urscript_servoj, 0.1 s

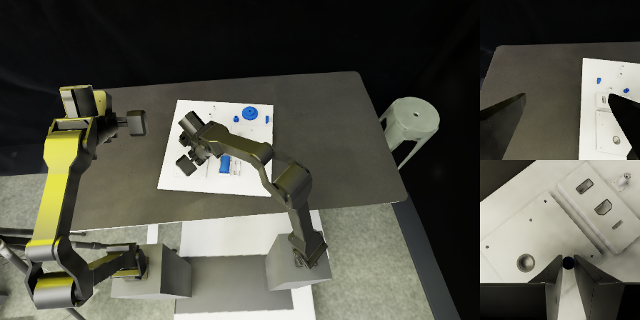R joints 42 113 80 -32 1 0, 347 56 43, 32 28 -91, 67 -75 1, 9. L joints -1 70 73 -44 0 1, 352 246 265, 75 -1 -66, -2 -100 -1, 86. Camera -115 -49 865, 47 -3 -88, -8 -100 0
servoj([0.7318, 1.9783, 1.3960, -0.5502, 0.0094, -0.0062]) # right
rq_move(228) # right
servoj([-0.0146, 1.2232, 1.2729, -0.7714, 0.0035, 0.0104]) # left
rq_move(0) # left

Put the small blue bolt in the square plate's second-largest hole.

servoj([0.7321, 1.9339, 1.2989, -0.4345, 0.0113, -0.0069]) # right
rq_move(255) # right
